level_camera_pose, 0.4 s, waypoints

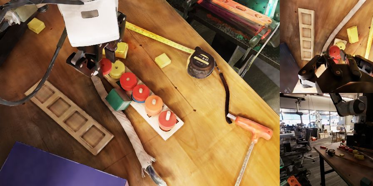R -69 451 293, 1 100 -1, 55 0 83, 35. Camera 537, 1 89 45, 100 -1 0
R483613323501600499555500583035

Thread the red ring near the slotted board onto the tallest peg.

R497610315501600500564500577000
